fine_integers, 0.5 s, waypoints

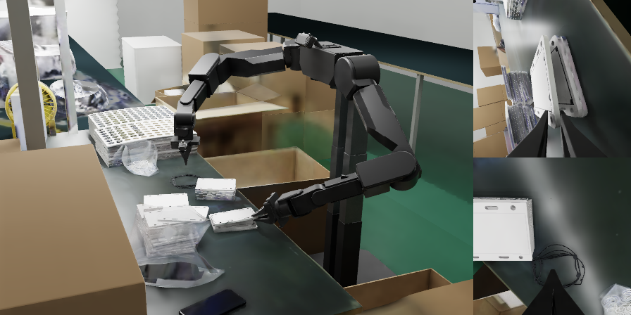R 511 -113 121, 1 1 -100, 93 -38 0, 0. L 380 252 42, 63 -62 -46, -34 32 -89, 13. Camera 1004 1740 836, -33 -88 -34, -94 35 0
51077,-11318,12112,-26057,-17511,-147,0,37993,25194,4203,-9409,22021,-13408,1320

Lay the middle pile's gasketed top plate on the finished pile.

51073,-11321,12099,-26057,-17514,-146,0,37996,25324,3756,-9397,22638,-12735,939
